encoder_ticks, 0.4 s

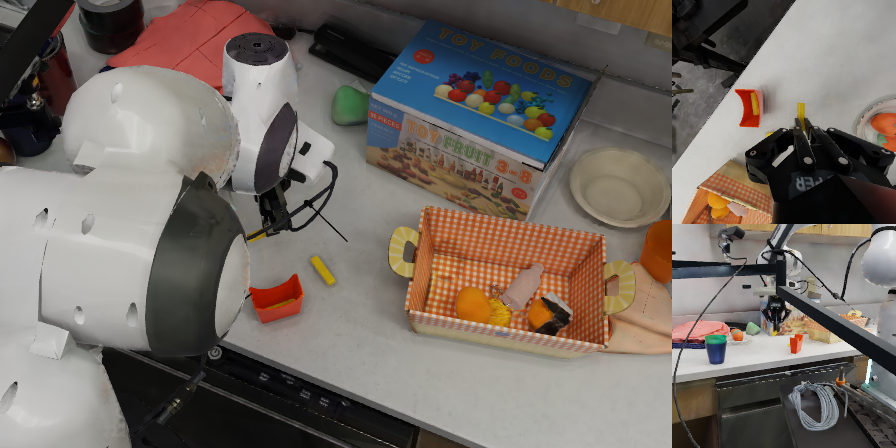R joints 27 18 2 -124 0 140 58, 485 274 87, -4 0 -100, 48 88 -2, 12. Camera 66 -216 1060, 42 36 -84, 66 -76 0
2354,2257,2074,639,2048,3646,2710,12

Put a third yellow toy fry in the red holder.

2391,2037,2028,391,1812,3748,2926,0
